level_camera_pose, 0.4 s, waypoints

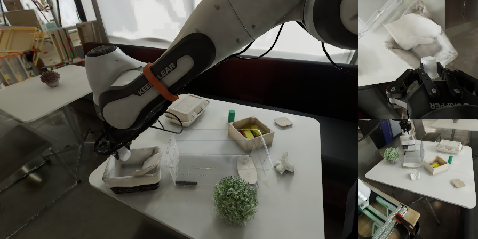R -222 444 484, -12 99 11, -67 0 -74, 40. Camera 573, -4 56 83, 100 7 0
R444611371488599511433500426040

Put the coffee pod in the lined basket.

R445630371487599511434500425001
